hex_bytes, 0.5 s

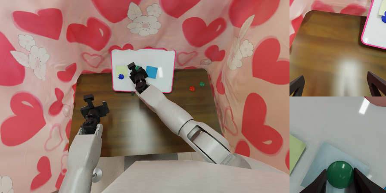R -54 807 511, -21 41 89, 88 -32 36, 38. L -275 772 252, -20 66 72, 97 1 26, 89. Base. Head 0 69. Camera 958, 0 93 37, 100 0 0

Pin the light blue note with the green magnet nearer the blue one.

84D7E184B7FB81A82EA36800800800800800800000800800800800800
